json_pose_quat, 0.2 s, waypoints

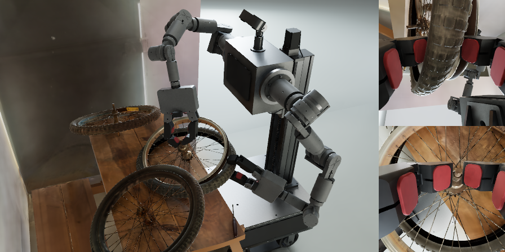R 372 65 148, -5 32 -95, 79 -57 -24, 2. L 204 159 71, 67 -67 32, -6 38 92, 28. Camera 866 1477 1285, -28 -78 -56, -94 34 0
{"right": {"position": [0.372, 0.065, 0.148], "rotation": [0.156, -0.885, -0.435, -0.047], "gripper": 0.002}, "left": {"position": [0.204, 0.159, 0.071], "rotation": [0.779, 0.511, 0.286, 0.225], "gripper": 0.028}}

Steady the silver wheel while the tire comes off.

{"right": {"position": [0.365, 0.064, 0.145], "rotation": [0.158, -0.885, -0.436, -0.042], "gripper": 0.000}, "left": {"position": [0.209, 0.154, 0.068], "rotation": [0.773, 0.520, 0.289, 0.220], "gripper": 0.000}}
